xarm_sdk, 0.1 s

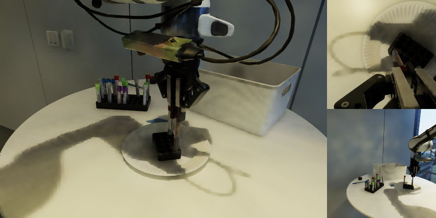R 362 -220 121, 0 1 -100, 38 92 0, 16. Camera -57 -355 346, 83 34 -44, 39 -92 3
arm.set_servo_cartesian([362.2, -219.7, 121.0, 179.8, -0.2, 157.6])
arm.set_gripper_position(152)

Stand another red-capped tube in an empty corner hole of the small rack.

arm.set_servo_cartesian([362.6, -220.5, 111.8, 180.0, -0.3, 157.3])
arm.set_gripper_position(0)
